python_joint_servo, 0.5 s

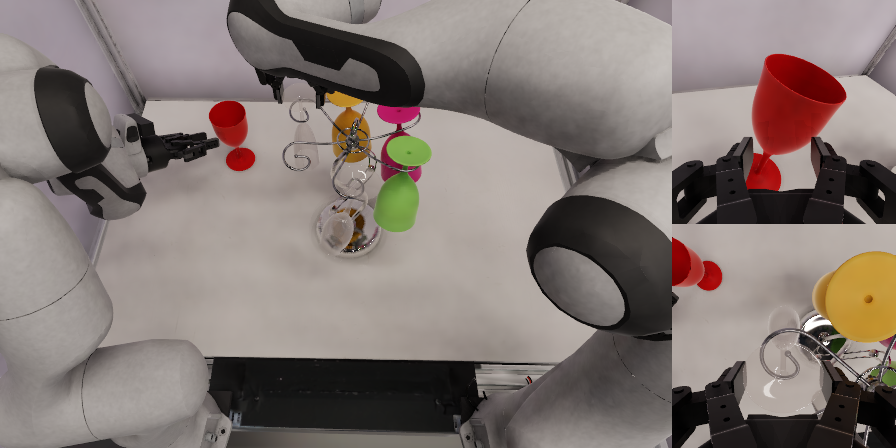R joints 37 7 4 -98 -3 109 4, 477 88 378, 7 2 -100, -13 -99 -3, 57. L joints 11 24 9 -130 -100 115 83, 587 330 128, 60 -71 -37, -61 -70 37, 47. Camera -98 9 947, 50 2 -87, 3 -100 -1
right.servo_j([0.642, 0.130, 0.063, -1.707, -0.045, 1.902, 0.069])
right.gripper.move(0.057)
left.servo_j([0.195, 0.415, 0.164, -2.264, -1.738, 2.011, 1.443])
left.gripper.move(0.047)

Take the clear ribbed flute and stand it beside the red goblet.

right.servo_j([0.622, 0.183, 0.065, -1.642, 0.019, 1.876, 0.025])
right.gripper.move(0.017)
left.servo_j([0.210, 0.393, 0.171, -2.272, -1.702, 1.977, 1.377])
